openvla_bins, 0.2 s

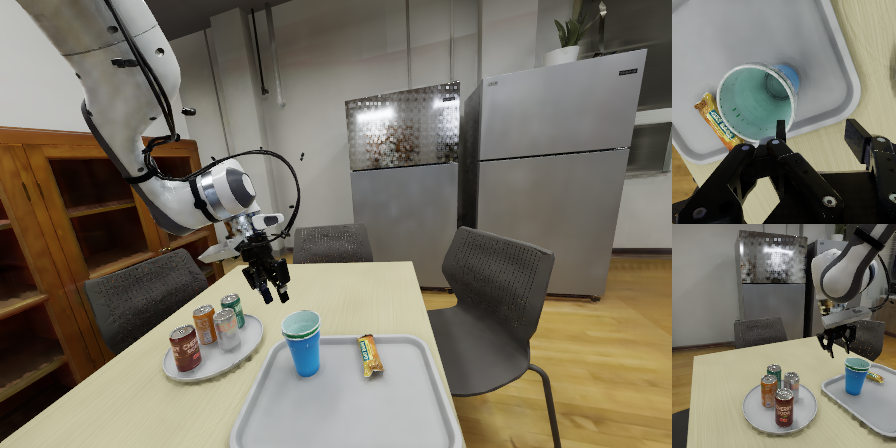R -146 184 610, 34 93 11, -79 22 57, 55. Camera 482, -10 -97 -24

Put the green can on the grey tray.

110 126 142 131 124 134 222
